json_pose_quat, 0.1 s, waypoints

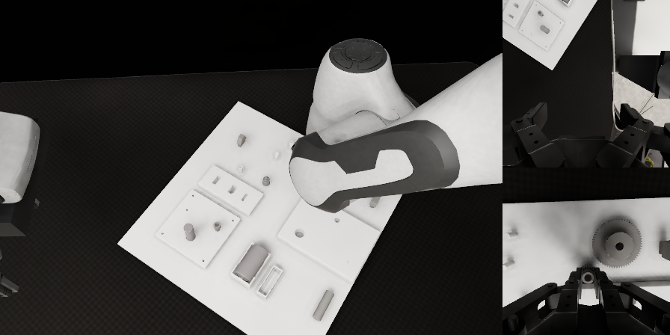R 546 -131 39, 0 0 -100, -59 -81 0, 14. L 327 246 321, 0 -1 -100, -100 0 0, 85. Camera 156 5 771, 50 -1 -87, -2 -100 0
{"right": {"position": [0.546, -0.131, 0.039], "rotation": [0.000, -0.951, 0.310, -0.002], "gripper": 0.014}, "left": {"position": [0.327, 0.246, 0.321], "rotation": [0.007, 0.708, -0.706, 0.003], "gripper": 0.085}}

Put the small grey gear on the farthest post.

{"right": {"position": [0.556, -0.126, 0.061], "rotation": [0.001, -0.950, 0.311, -0.002], "gripper": 0.000}}
